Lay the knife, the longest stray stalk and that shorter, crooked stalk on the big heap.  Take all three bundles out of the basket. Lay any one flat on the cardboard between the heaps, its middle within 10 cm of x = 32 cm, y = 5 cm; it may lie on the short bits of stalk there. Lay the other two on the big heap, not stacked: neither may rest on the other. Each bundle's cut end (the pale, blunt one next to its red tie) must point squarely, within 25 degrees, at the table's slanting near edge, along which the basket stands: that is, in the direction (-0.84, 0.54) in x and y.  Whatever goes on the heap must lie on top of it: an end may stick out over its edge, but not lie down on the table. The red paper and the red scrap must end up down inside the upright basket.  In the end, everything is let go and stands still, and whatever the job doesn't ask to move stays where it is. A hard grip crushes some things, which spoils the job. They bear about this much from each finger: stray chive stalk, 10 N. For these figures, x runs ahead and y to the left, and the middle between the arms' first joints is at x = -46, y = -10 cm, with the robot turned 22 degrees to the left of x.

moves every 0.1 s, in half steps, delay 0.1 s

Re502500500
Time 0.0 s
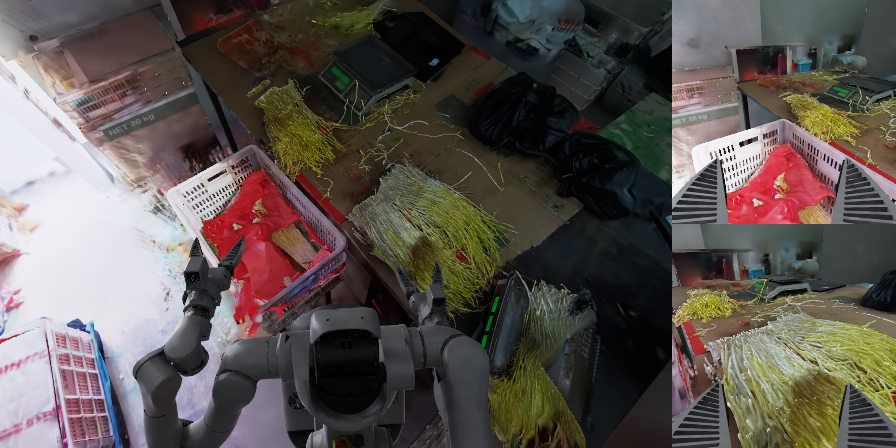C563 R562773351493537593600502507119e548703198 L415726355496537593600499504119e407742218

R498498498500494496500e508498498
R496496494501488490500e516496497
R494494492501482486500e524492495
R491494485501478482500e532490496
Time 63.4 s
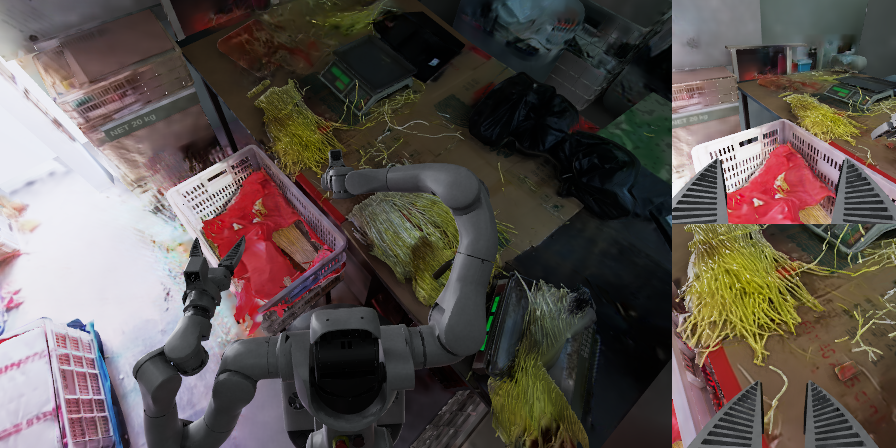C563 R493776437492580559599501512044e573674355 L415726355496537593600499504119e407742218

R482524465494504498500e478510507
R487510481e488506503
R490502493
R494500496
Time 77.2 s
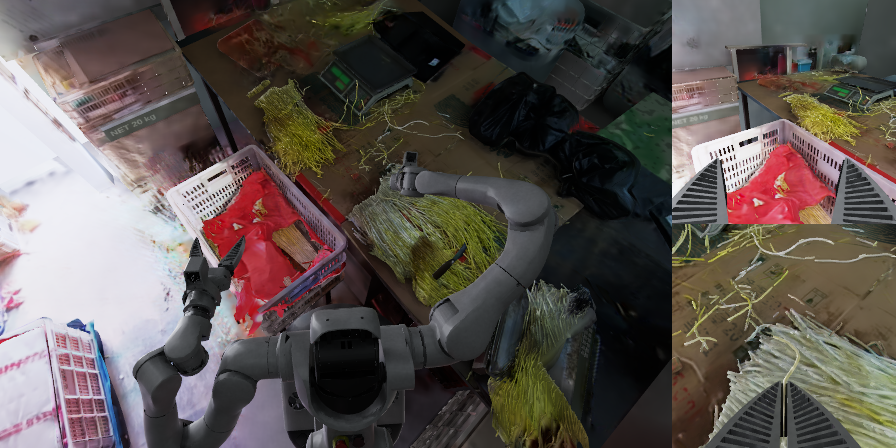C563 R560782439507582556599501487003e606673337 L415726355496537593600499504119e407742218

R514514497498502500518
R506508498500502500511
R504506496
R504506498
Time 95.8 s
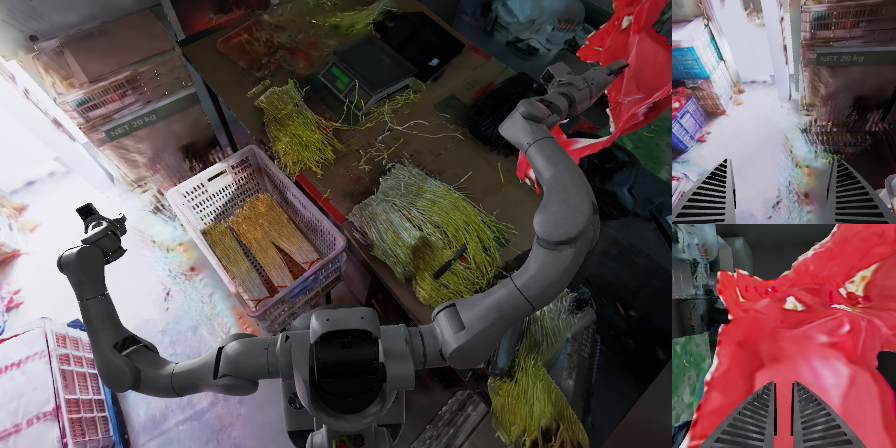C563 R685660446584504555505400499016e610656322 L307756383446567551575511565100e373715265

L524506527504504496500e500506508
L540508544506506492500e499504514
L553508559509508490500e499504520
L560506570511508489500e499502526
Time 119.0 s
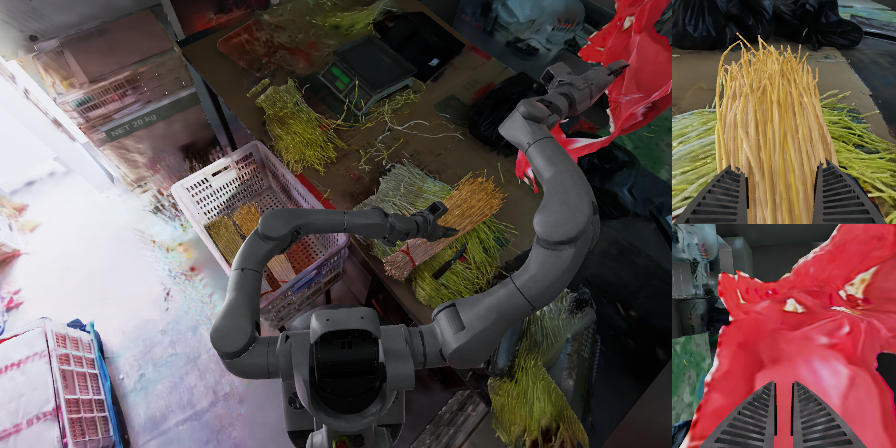C563 R685660446584504555505400499016e610656322 L597780393569562537553491416072e459698352

L500502498500500500531
L500502498500500500528
L498502502500500500505
hold
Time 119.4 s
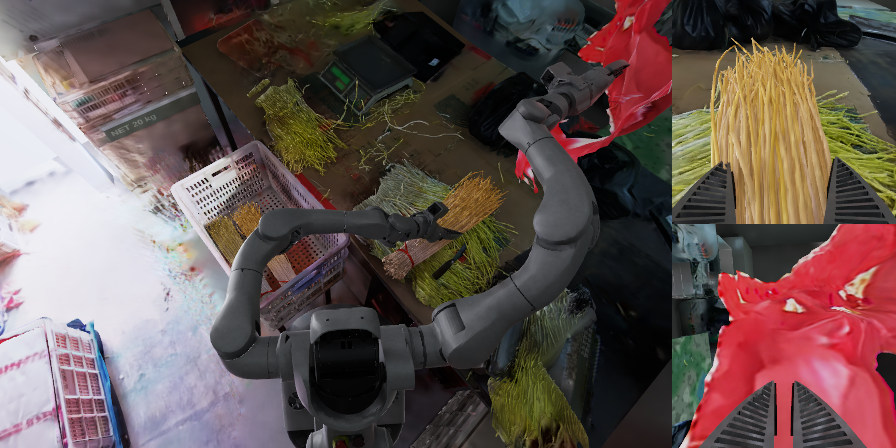C563 R685660446584504555505400499016e610656322 L598780393569562537553491416100e459697352

L498502502
L498502504
L498500504
L498500504
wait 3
L494464504500498500500e492478502
L480386503e472434504
L471320490e454400499
L471342488e460412496
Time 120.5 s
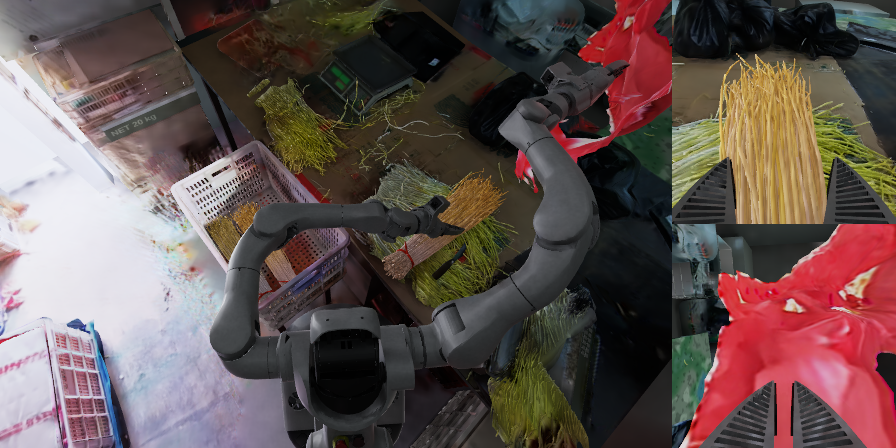C563 R685660446584504555505400499016e610656322 L596766392569562537554490416100e456692352

L482426493e480454495
L492484498
L496500496
L496504496
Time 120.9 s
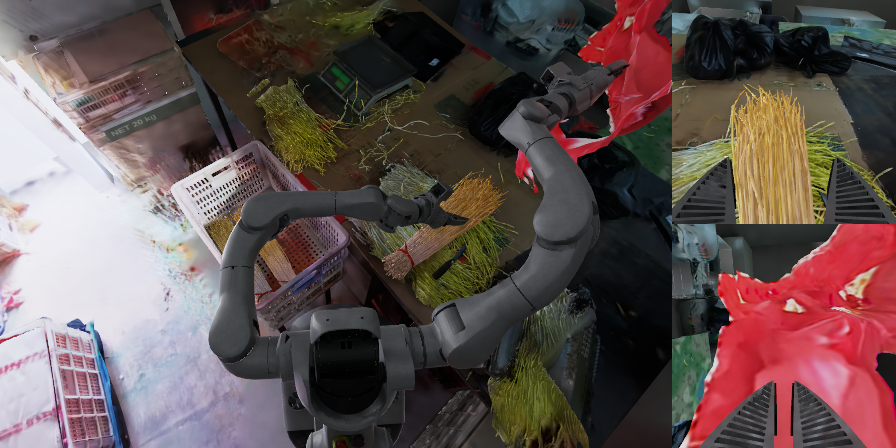C563 R685660446584504555505400499016e610656322 L593751392569562538554491416100e451682352

L498504496
hold
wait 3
L498504504500502502500e502496498
L493516516e502494498
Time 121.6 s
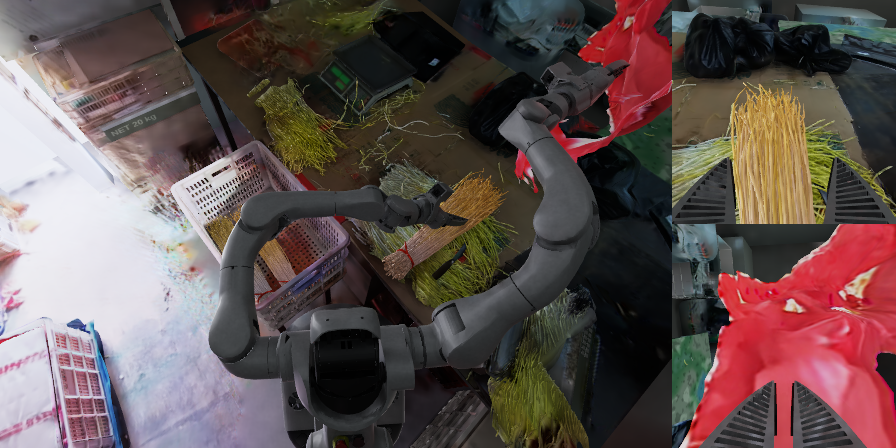C563 R685660446584504555505400499016e610656322 L593751391569562537553491416100e451682352

L484532537498502504500e502492498
L470544562498500504500e502490498
L455552584498498506500e500488498
L440554599500498506500e500486498
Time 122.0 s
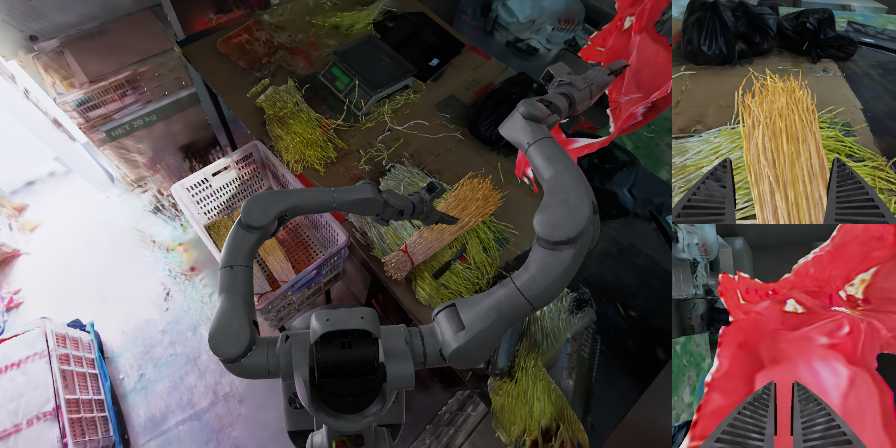C563 R685660446584504555505400499016e610656322 L588761398567566534552491415100e452680351

L422552612500498508500e498484496
L403546621500498508500e498482496
L387538626502498508500e496482496
L371524627501498510500e494482496
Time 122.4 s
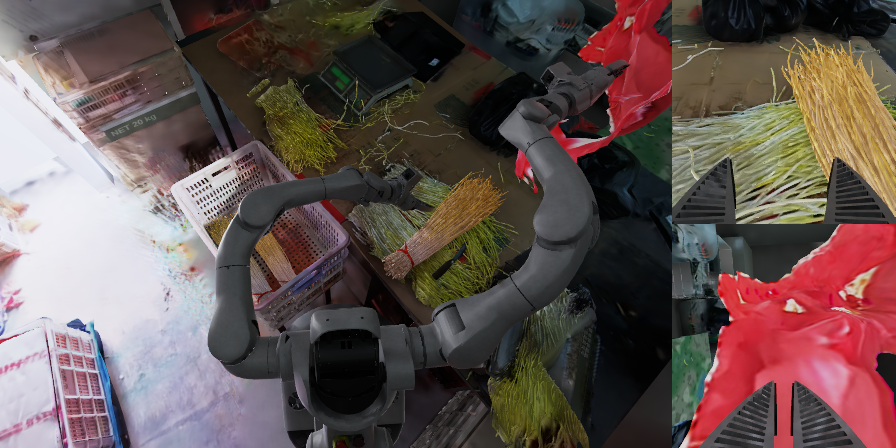C563 R685660446584504555505400499016e610656322 L571774418562571532553492415100e452678351

L363506622502498508500e494482496
L353498614501498510500e492482496
L356482602503498510500e492484496
L361474586504498508500e490484495
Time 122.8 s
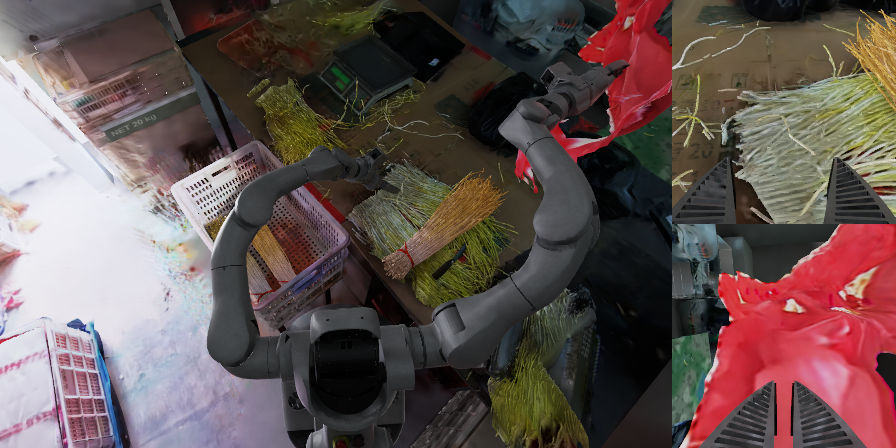C563 R685660446584504555505400499016e610656322 L544778439557576532553495416100e451675350

L372470571504498508500e490484495
L397464558504498506500e492488498
L424468542e494492498
L450480525502500502500e496496498
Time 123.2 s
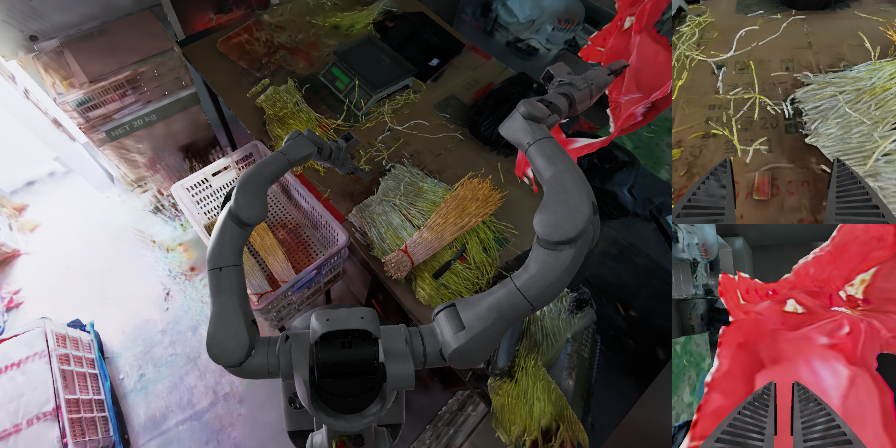C563 R685660446584504555505400499016e610656322 L520774451552579533555498416100e450672350

L481486513e498496500
L496494506
L498498504
L500498504
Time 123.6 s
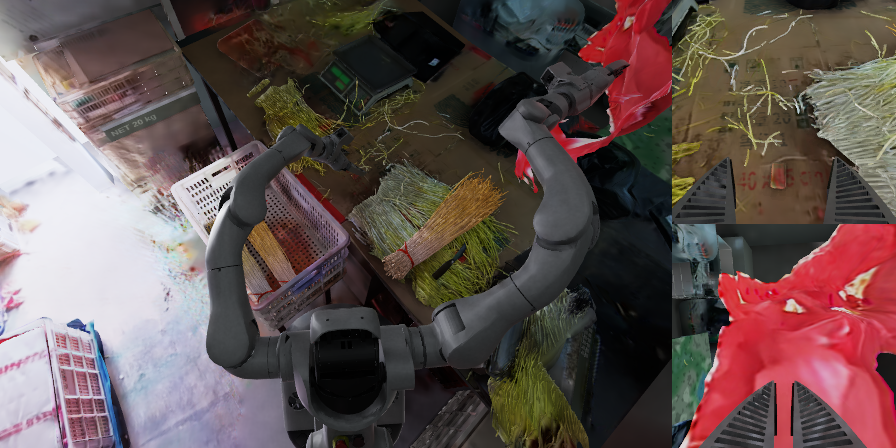C563 R685660446584504555505400499016e610656322 L516772453552579533555499416100e449672350

L500498504
hold
hold
hold
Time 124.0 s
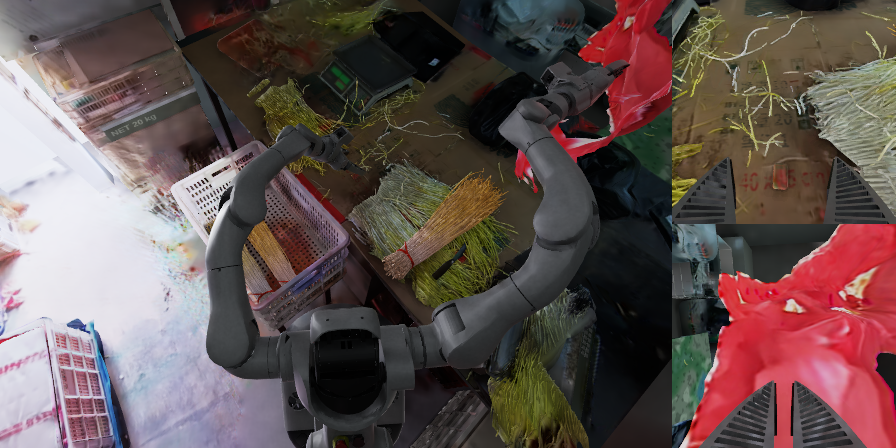C563 R685660446584504555505400499016e610656322 L516771454552579533555499416100e450674350

L504546508500498502500e514530507
L513628517500494502500e535590518
L520654509500492500500e541608516
L516598495e524566507
L512526495
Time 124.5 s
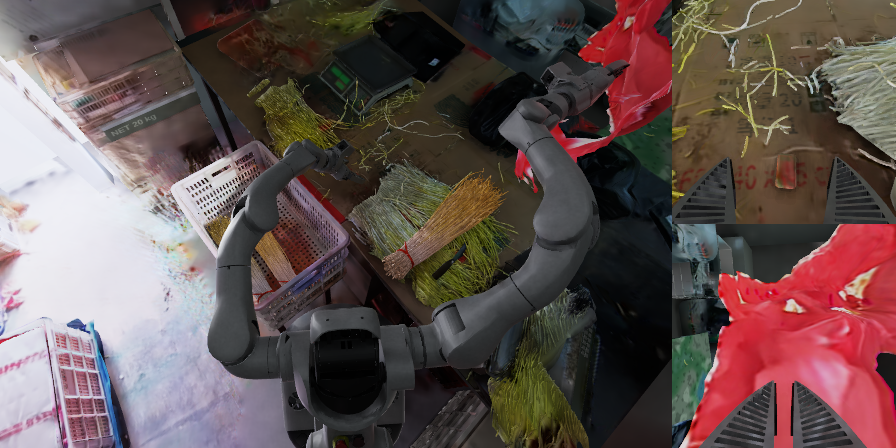C563 R685660446584504555505400499016e610656322 L517792456550579536558501418100e454685352

L504498502
hold
hold
L500500500500500500460
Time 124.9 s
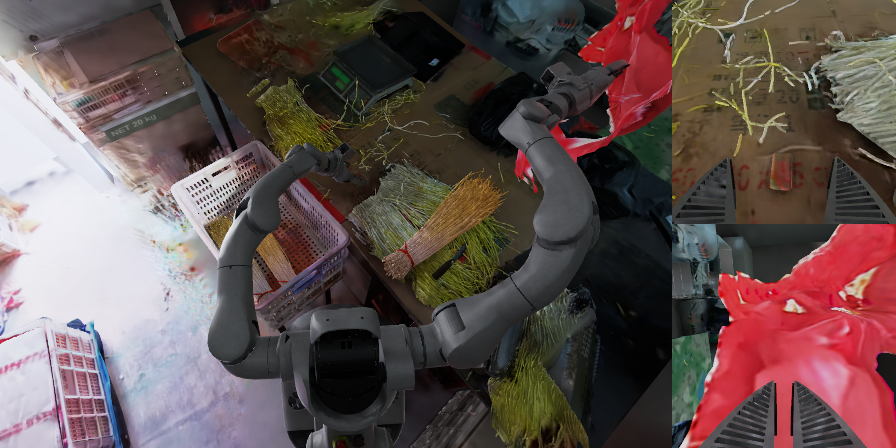C563 R685660446584504555505400499016e610656322 L518793456550579536558500418100e455687352

L500500500500500500460
L500500500500500500460
L500500500500500500460
L500500500500500500460
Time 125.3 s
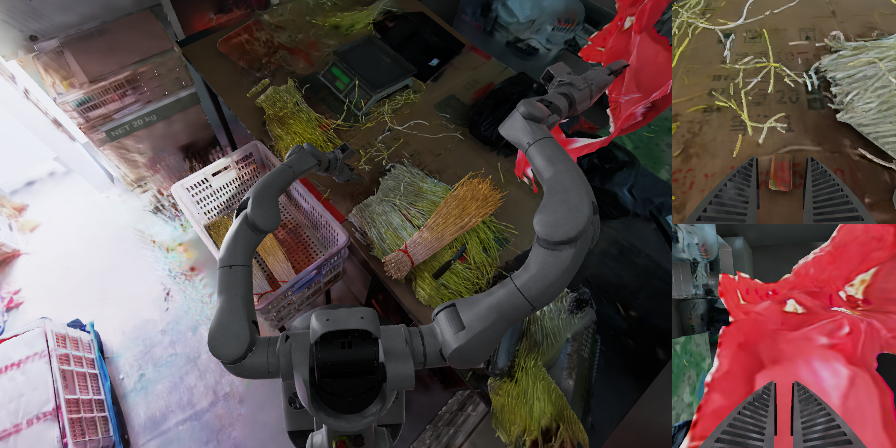C563 R685660446584504555505400499016e610656322 L518793456550579536558500418036e455687352

L500500500500500500476
L500500500500500500483
L500500500500500500483
L500500500500500500483
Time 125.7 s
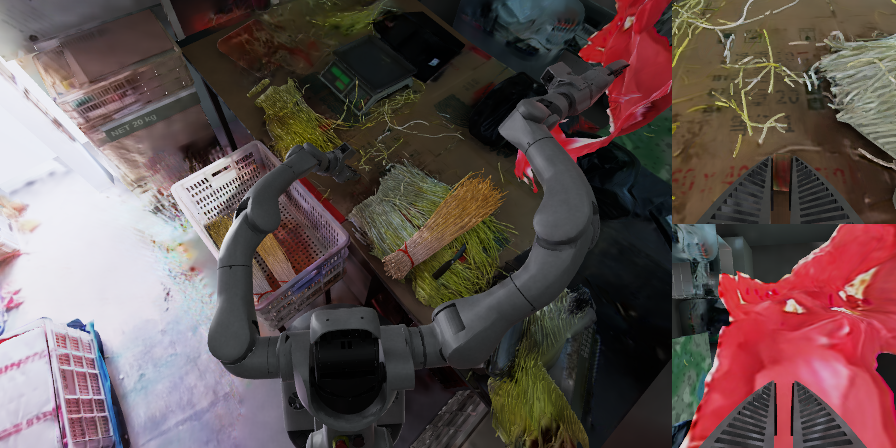C563 R685660446584504555505400499016e610656322 L518793456550579536558500418018e455687352

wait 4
L496498502498500498490e498502500
L486492503498496494490e486496501
L468488506499490490490e464484502
L453472511499486484490e442472501
L435462514497480478490e426466498
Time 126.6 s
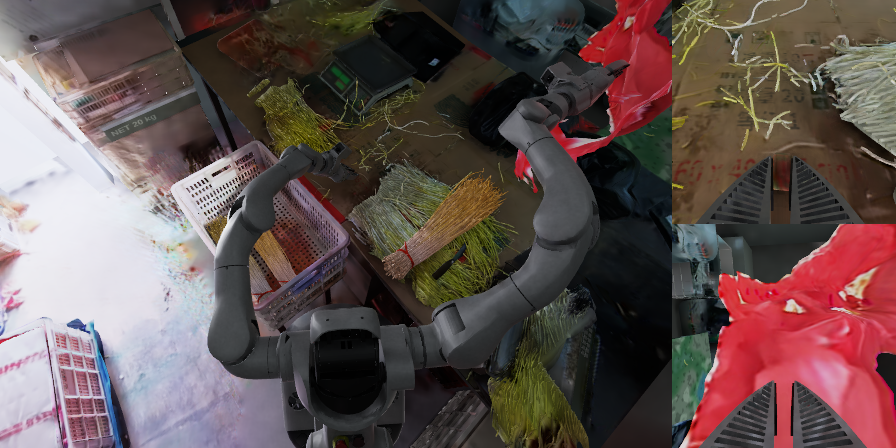C563 R685660446584504555505400499016e610656322 L514792456553576537561496421018e450685352

L415456515496472472490e412460493
L399448514496464466490e401456484
L385440514494456462490e393454474
L373438511492450459490e390456464
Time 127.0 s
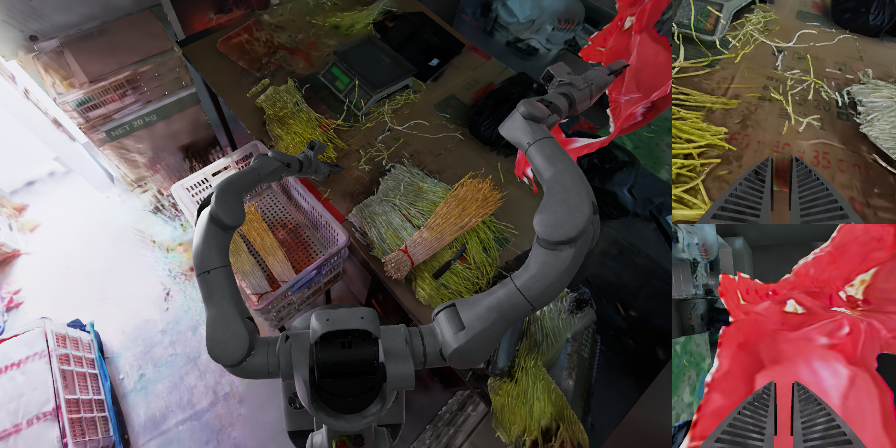C563 R685660446584504555505400499016e610656322 L497784458559566546574479436018e433678350

L361442506492444458490e388460454
L354452498491440455490e391466446
L355462486489438455490e397474438
L361474474486438459490e408480435
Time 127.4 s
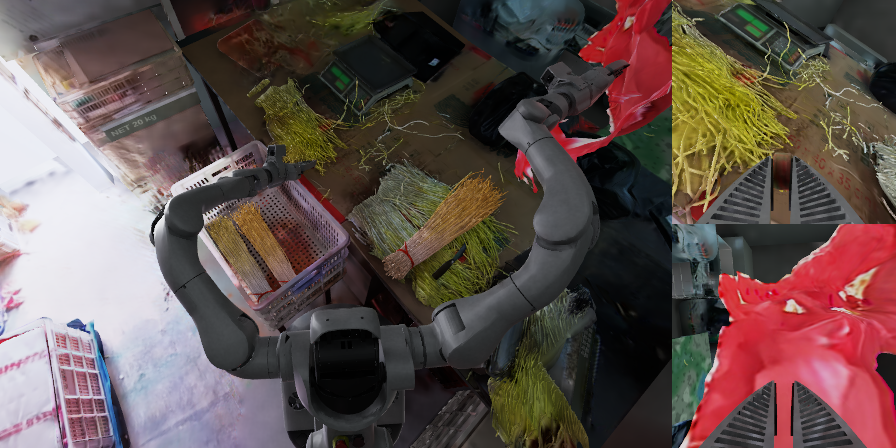C563 R685660446584504555505400499016e610656322 L470776458555553565582452470018e412672342

L376488465484442461490e420486435
L398498460486450465490e433494442
L420506457488458471490e447500449
L444508463489468477490e460500460
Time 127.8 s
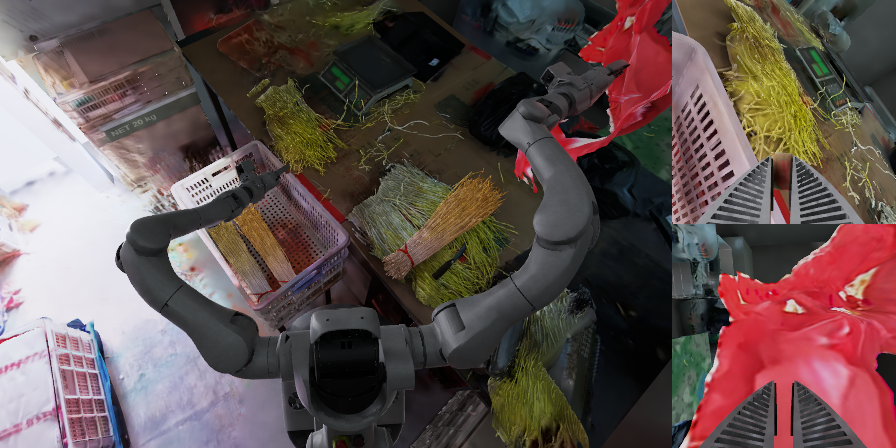C563 R685660446584504555505400499016e610656322 L447775451540549577572431506018e398669331

L467504478493482486490e477500475
L486502491496492494490e491500489
L496502496
L498502498
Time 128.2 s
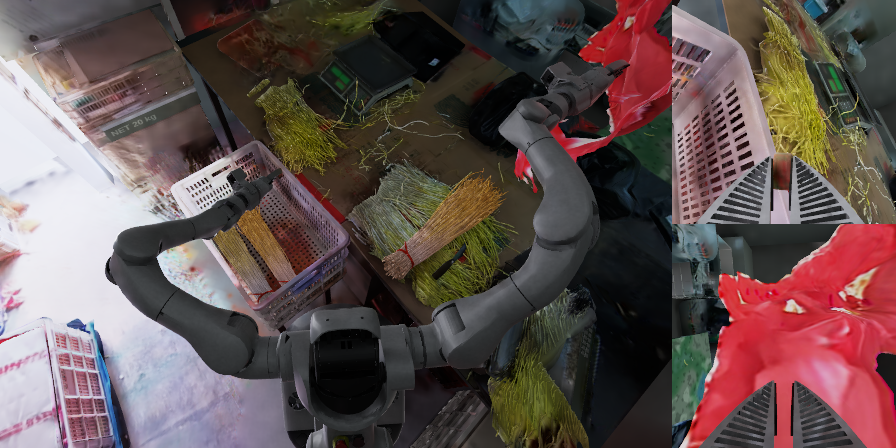C563 R685660446584504555505400499016e610656322 L441776447536549580565426516018e393670326

hold
hold
hold
hold
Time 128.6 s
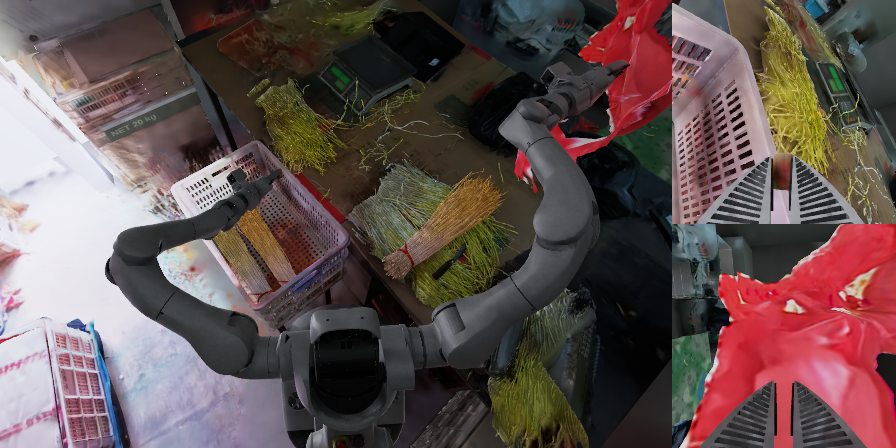C563 R685660446584504555505400499016e610656322 L441776447536549580565426517018e393670326

hold
hold
L494512502498500504490e504502504
L475544509493496514490e515510521
L457586520489494525490e532522542
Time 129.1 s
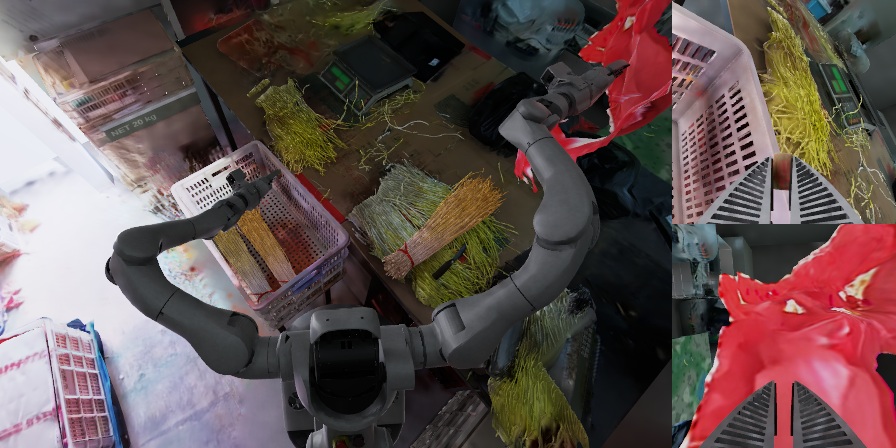C563 R685660446584504555505400499016e610656322 L440778447533551579566428519018e394670327

L445624525482492537490e549540563
L441652525478492543490e564558574
L451666519477492547490e578578579
L465674508477490547490e588598575
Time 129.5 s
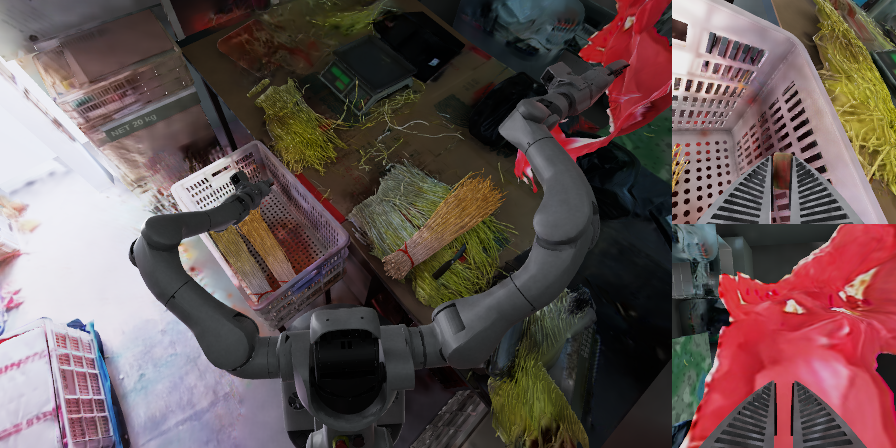C563 R685660446584504555505400499016e610656322 L427802453513566574580449532017e404679338

L492676492476488543490e596614566
L516676469476488537490e601624550
L537668448478488531490e602628532
L552656429479488525490e599624514
